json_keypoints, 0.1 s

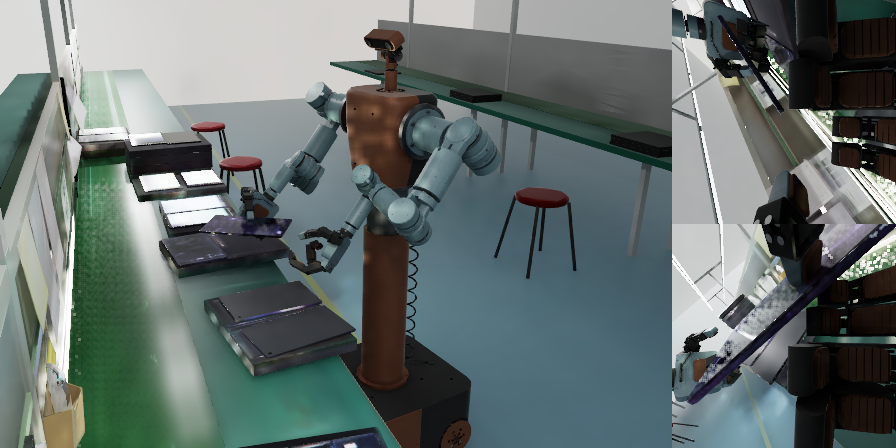R 455 -103 163, 27 96 1, -28 7 96, 7, tips -73 -81 101, -70 -103 106, -42 -96 91, -14 -82 62, 5 -92 52. L 417 151 178, 60 -70 38, 42 -13 -90, 42, tips -74 77 106, -78 129 113, -55 141 112, -12 84 63, 8 91 52. Base. Camera 1188 1662 858, -48 -81 -34, -86 51 0
{"right": {"points": [422.1, -218.1, 161.7, 458.4, -103.5, 150.3, 450.9, -101.7, 175.9], "thumb": [-73.5, -80.6, 101.2], "index": [-70.3, -102.5, 106.2], "middle": [-42.0, -95.9, 91.0], "ring": [-14.2, -82.0, 62.5], "little": [5.5, -91.7, 52.4]}, "left": {"points": [345.1, 235.3, 132.4, 430.5, 147.2, 150.0, 404.3, 155.0, 205.9], "thumb": [-74.2, 77.1, 105.8], "index": [-77.7, 128.7, 113.0], "middle": [-55.0, 140.7, 112.0], "ring": [-12.2, 83.5, 63.3], "little": [8.3, 91.4, 52.0]}, "base": [0.0, 0.0, 0.000]}

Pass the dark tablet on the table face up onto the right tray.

{"right": {"points": [367.4, -246.2, 157.3, 413.2, -135.2, 149.0, 407.6, -133.2, 168.1], "thumb": [-72.9, -80.8, 100.9], "index": [-70.1, -102.1, 105.9], "middle": [-42.1, -96.1, 91.2], "little": [5.4, -91.6, 51.9]}, "left": {"points": [341.8, 281.0, 131.3, 431.7, 197.4, 149.8, 406.9, 207.6, 207.4], "thumb": [-74.3, 77.6, 105.4], "index": [-77.4, 127.9, 112.8], "middle": [-54.7, 140.1, 111.8], "little": [8.3, 91.7, 52.8]}}
